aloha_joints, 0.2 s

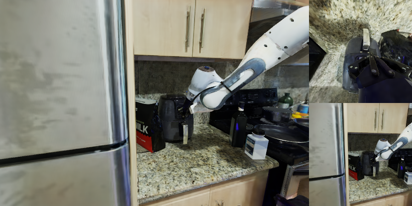R joints 5 1 9 -131 -27 160 38, 614 145 165, 50 -3 -86, 5 100 0, 0. Camera -61 614 439, 91 -36 -22, -37 -93 0
[0.082, 0.010, 0.156, -2.286, -0.464, 2.788, 0.658, 0.00]

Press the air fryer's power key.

[0.077, 0.070, 0.151, -2.231, -0.483, 2.804, 0.660, 0.00]
